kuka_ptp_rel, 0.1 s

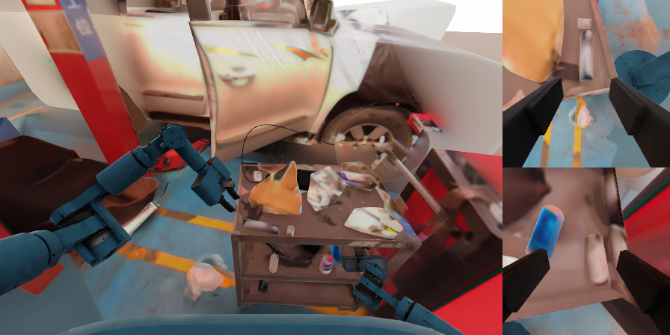R joints 108 -74 44 73 -13 -63 -128, 495 -463 524, 54 -27 -80, -10 -96 26, 72. L joints -141 -91 139 -78 -64 89 45, 530 60 853, -12 -55 -83, -98 22 0, 50. Torso joints 144. Base. Camera 58 1 1398, 77 -1 -63, 0 -100 1

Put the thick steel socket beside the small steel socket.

R: PTP_REL {A1 0.50, A2 -0.30, A3 0.04, A4 -0.69, A5 0.00, A6 0.12, A7 0.00}
R: GRIP(72.0)
L: GRIP(49.2)
